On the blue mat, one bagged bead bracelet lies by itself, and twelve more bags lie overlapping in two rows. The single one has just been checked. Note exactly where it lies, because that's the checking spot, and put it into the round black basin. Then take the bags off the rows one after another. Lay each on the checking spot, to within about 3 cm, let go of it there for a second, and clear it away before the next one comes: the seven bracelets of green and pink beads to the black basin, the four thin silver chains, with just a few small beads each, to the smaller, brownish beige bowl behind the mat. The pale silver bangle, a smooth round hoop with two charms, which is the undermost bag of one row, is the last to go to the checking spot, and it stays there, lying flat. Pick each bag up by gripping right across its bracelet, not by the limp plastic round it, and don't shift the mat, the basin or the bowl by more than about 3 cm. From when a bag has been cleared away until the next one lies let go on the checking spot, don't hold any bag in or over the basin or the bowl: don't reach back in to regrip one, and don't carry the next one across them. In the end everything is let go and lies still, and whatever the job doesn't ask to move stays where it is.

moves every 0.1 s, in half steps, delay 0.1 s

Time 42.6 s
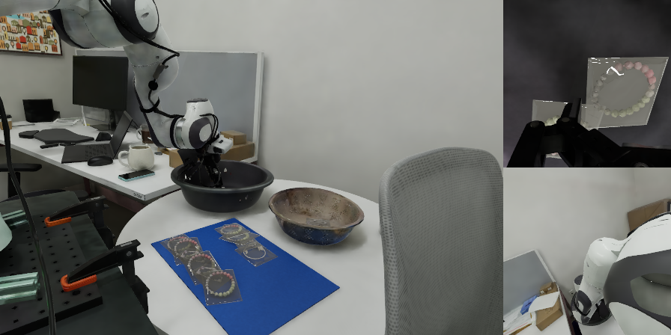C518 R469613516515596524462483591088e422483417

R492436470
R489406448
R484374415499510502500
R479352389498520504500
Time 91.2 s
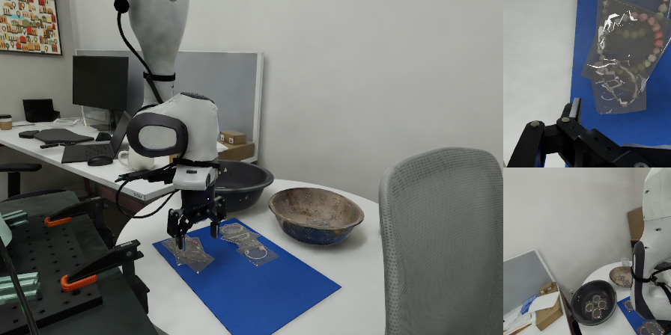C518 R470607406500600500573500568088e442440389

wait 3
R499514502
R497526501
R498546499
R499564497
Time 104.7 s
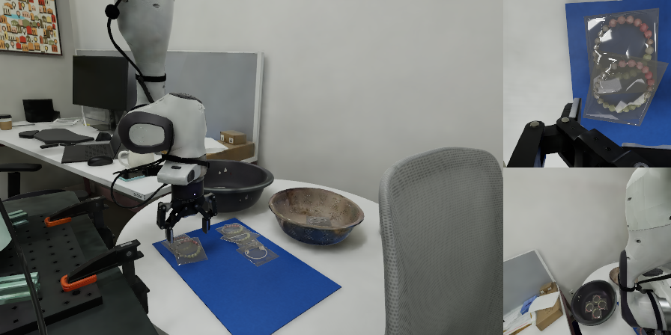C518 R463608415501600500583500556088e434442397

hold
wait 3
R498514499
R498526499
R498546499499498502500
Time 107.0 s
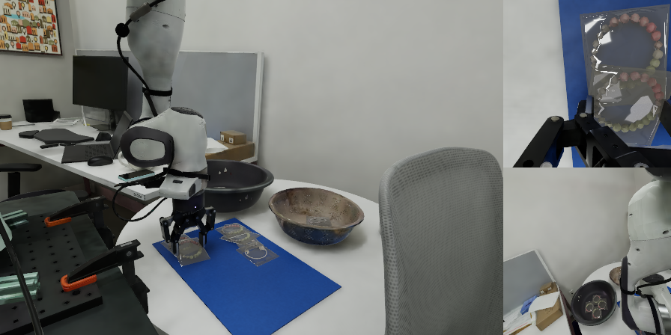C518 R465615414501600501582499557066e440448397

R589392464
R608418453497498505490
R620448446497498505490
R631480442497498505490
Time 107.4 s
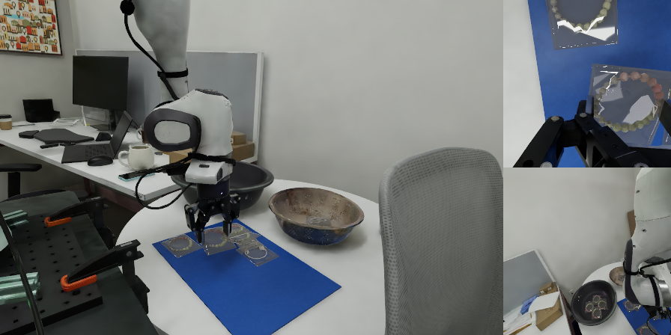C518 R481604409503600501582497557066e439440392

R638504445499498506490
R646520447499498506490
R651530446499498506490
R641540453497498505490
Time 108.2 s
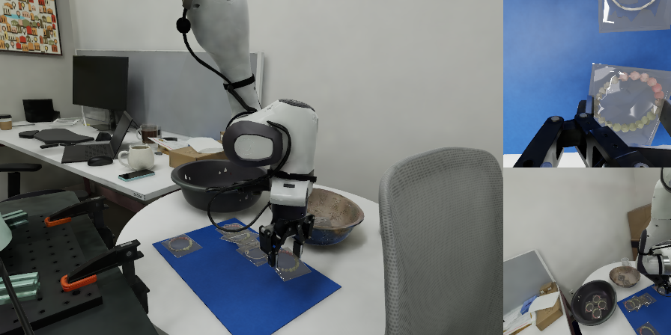C518 R522608393502600501583497556066e455451384

R529552498497496505490
R514540502497498505490
R504530506497498505490
R500516509
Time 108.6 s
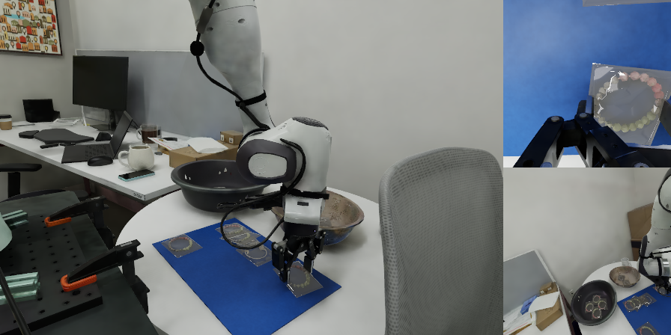C518 R527616391502600500582498557066e459459384

R498504508
R497502507
R495502506
R495502506499498506522
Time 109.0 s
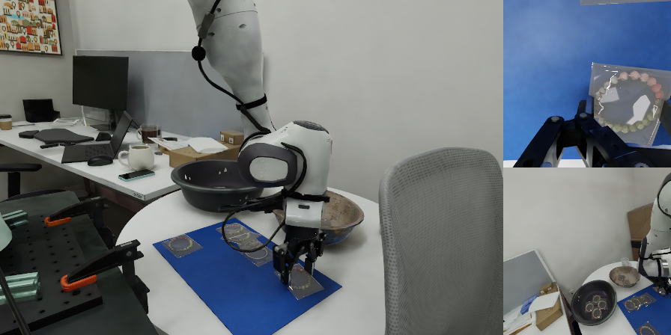C518 R528616392502600500582498557065e459461384

R495502506499498506522
R493506506500500504522
R497508503499500502516
R497506501497502501506
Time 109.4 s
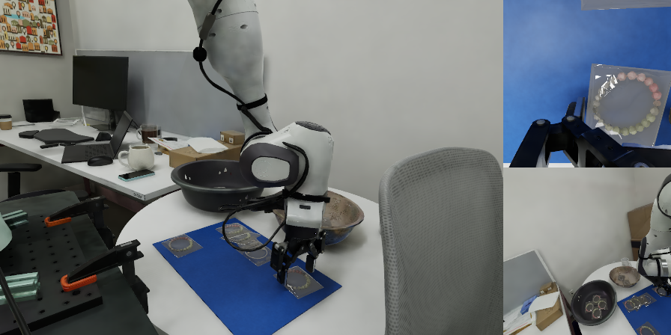C518 R527617393500600501581500558085e459461384

hold
hold
R499496502
R499494502
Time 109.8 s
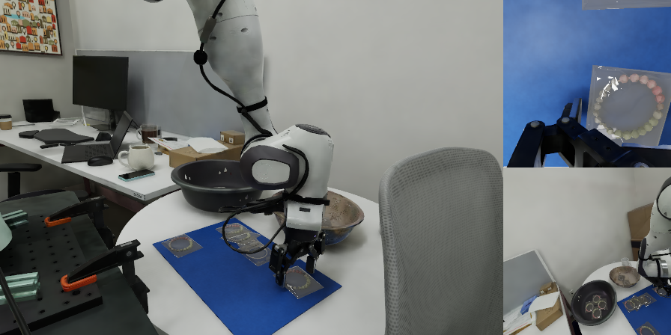C518 R527618393500600500581500558088e460462385

R500494500
R498494499
R499494497
R499494497
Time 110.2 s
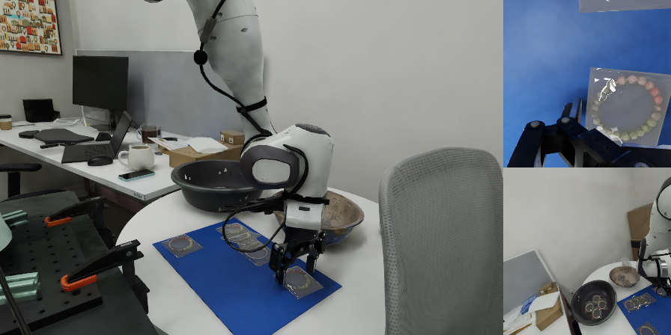C518 R527618393500600500582500557088e459462385

R499496497
R499496497
R499496497
R498496499
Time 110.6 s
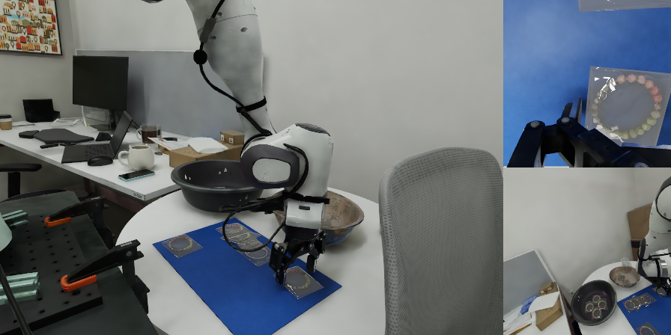C518 R527618393500600499582500557088e459462385

R498498499
R497498501
R497498501
R497498501
R498498499
R498498499
hold
R498498499502498501460
R498498499502498501460
R498498499502498501460
R498498499502500501460
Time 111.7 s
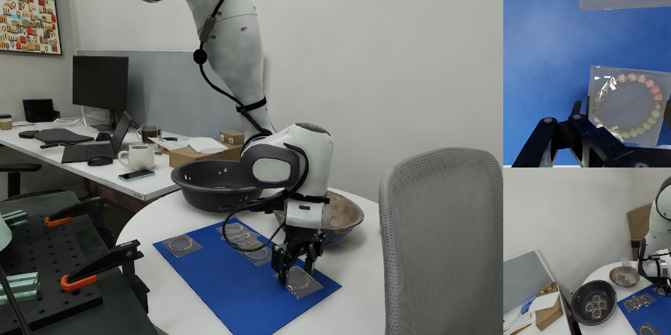C518 R527618393500600499582501557066e459462385

R497482501502500501460
R499466502502498501460
R493432519502498501460
R488404534
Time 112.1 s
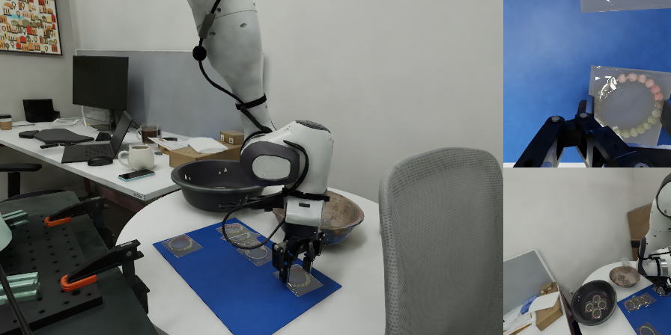C518 R527615393500600500582500557065e458459385

R474382565501494498490
R461370592500488496490
R448370612501480494490
R442374621502474492490
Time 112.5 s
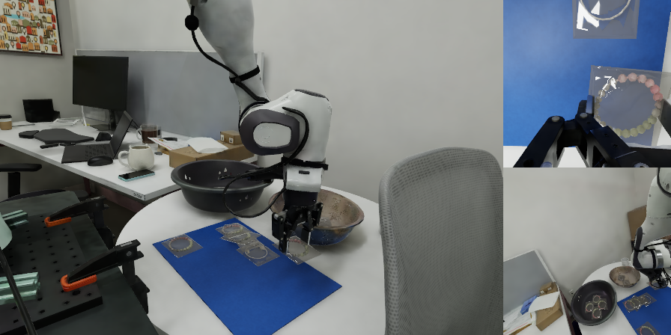C518 R525600403500600502579499562065e451448386

R441384622502466490490
R444390620501462487490
R443404623501458487490
R440416629504456486490
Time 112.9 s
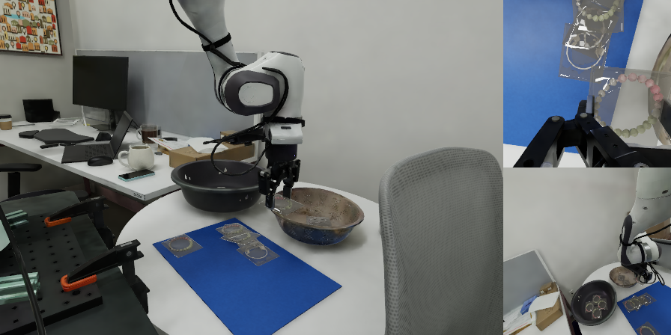C518 R515581426505600504563493578065e437436389

R436438638504452486490
R433456643505448485490
R430478651506444483490
R432492656508444482490
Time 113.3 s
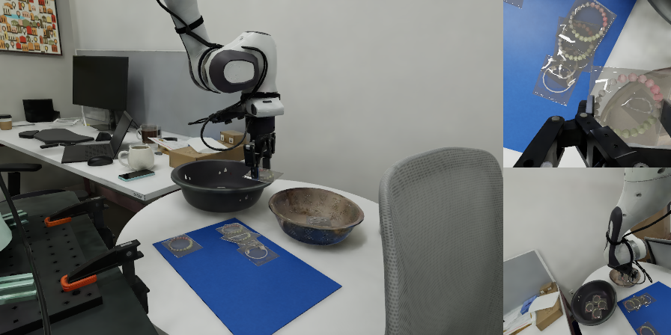C518 R503572447508599508541489591065e428431391

R438502663509444480490
R444510668509444480490
R456534671509446480490
R466560674509448480490
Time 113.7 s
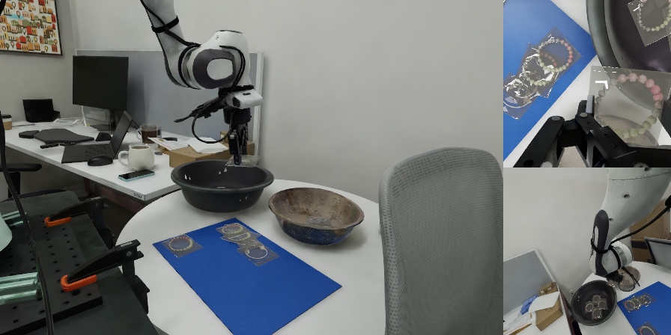C518 R489570469511598514513484598065e424434396

R484598667508452482490
R499628658508454482490
R514652645510460483490
R525664635509464485490
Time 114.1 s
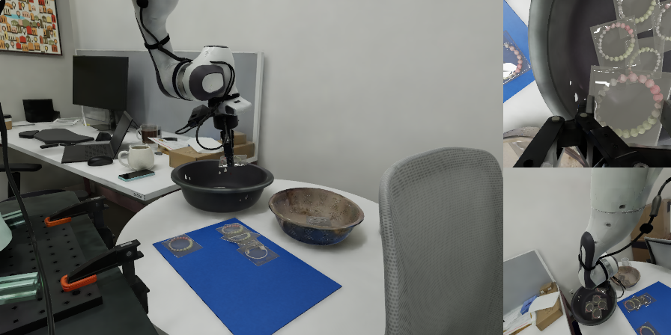C518 R483581488513597519489483598065e424446404

R530656620510476489490
R532642607509486491490
R533616590510492493490
R526598576509494495490
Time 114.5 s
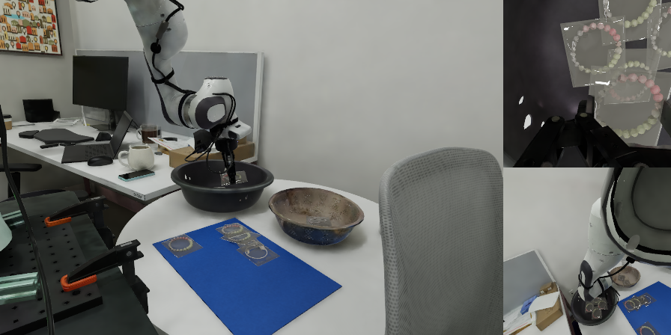C518 R485600500514597521479482596065e427465412

R521574558508496497490
R519560544505498498490
R513542533
R510530527
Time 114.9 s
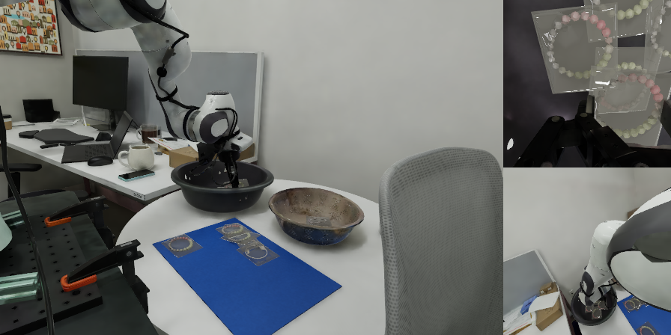C518 R487608505515596523478481596065e428475414

R506524520
R504520515
R503522512503500499523
R501522512503500499523
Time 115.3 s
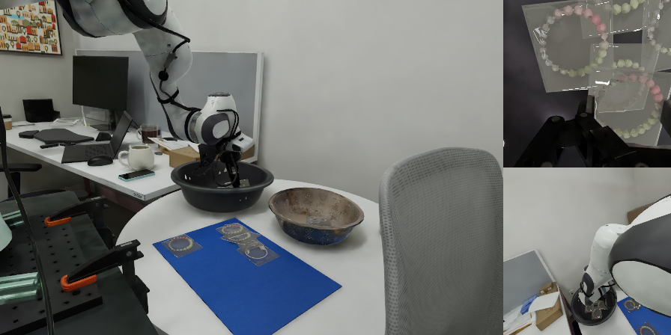C518 R488608506516596523478481596065e428478414

R502522510502500501523
R502516510502500501516
R501508507502500501506
R500500504
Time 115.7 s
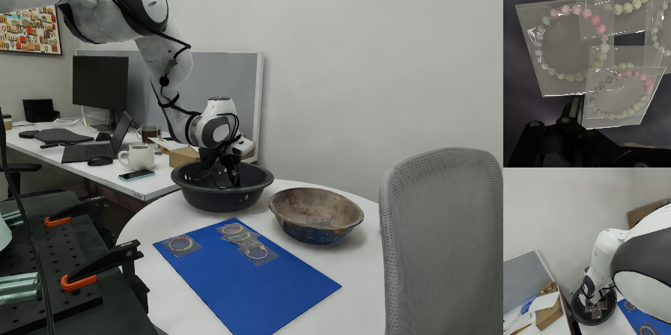C518 R488611507516596523477480595088e428481414

R499496502
R497494501
R496496498
R497498497
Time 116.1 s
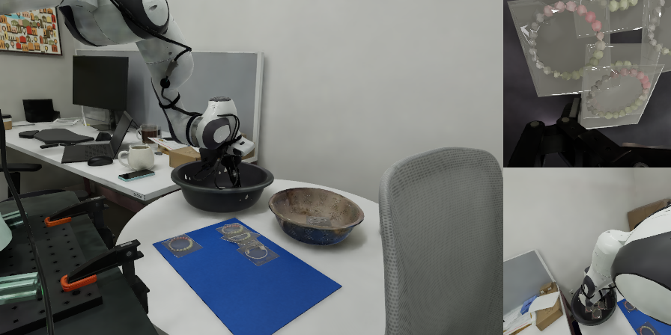C518 R488611508516596524478480595088e429481414

R498498495
R498498495
R498498495
R498498495
R497498497
R495482491
R492466488
R482432467500502500500
R473404450499506502500
R460374424498516504500
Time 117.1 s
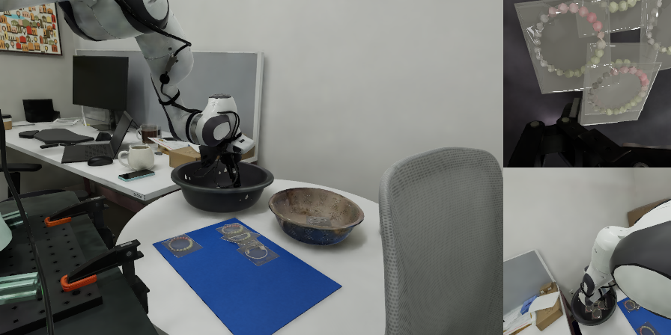C518 R488606506515596523479480596088e428474413

R448354403497526505500
R439352379496540509500
R434356357493550510500
R432380334492558512500
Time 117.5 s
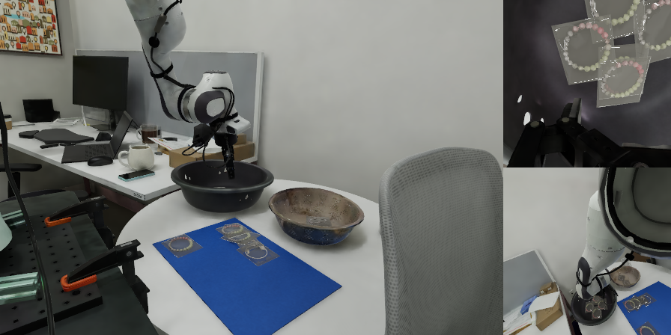C518 R483590497514597520489481598088e424456410

R428404319491562515500
R427436310492564516500
R431460307492566516500
R433494312492566516500
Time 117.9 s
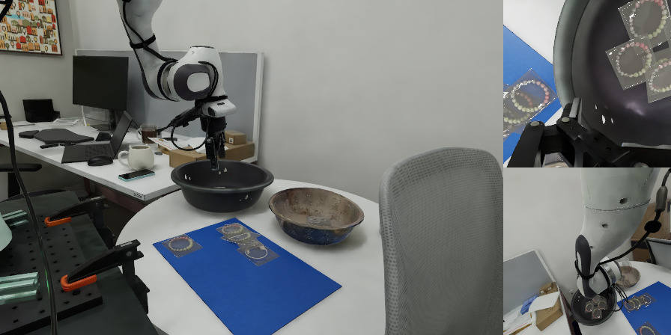C518 R474578474511599511518487598088e415437402

R438518321493566515500
R444548341496564514500
R456570358498562510500
R463590379499556506500
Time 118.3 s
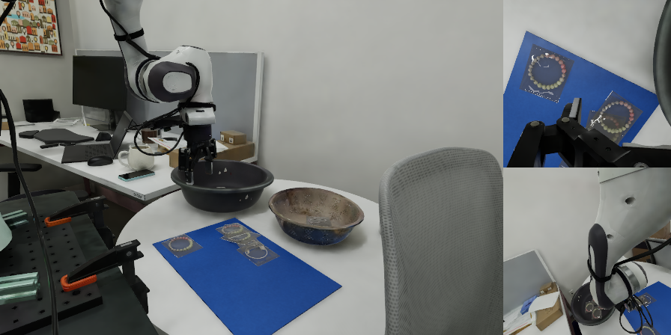C518 R462585444502600501550498587088e414430396

R474606395498552504500
R487604414500540500500
R495602429502530496500
R503580451503520495500
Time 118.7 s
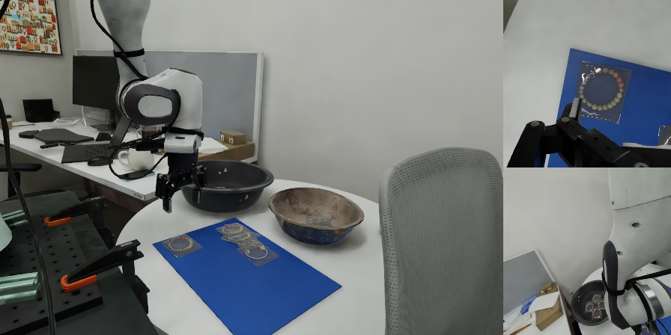C518 R455597429497600499565503576088e419433398

R510562465503512493500
R517536482503506493500
R520518494504504491500
R523508502502504490500
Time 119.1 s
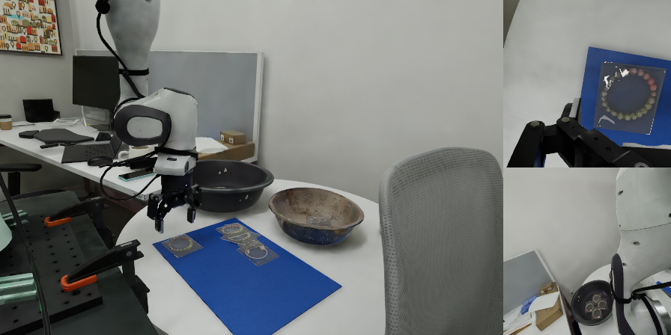C518 R453606423496600499569504573088e427439399

R523502506502504490500
R524502505502504490500
R524502505502504490500
R518504504502504492500
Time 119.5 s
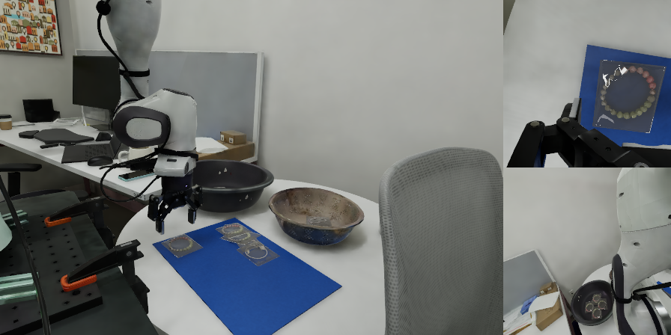C518 R454606423497600499569502572088e428440399

R512506503
R507506503
R504504502
hold
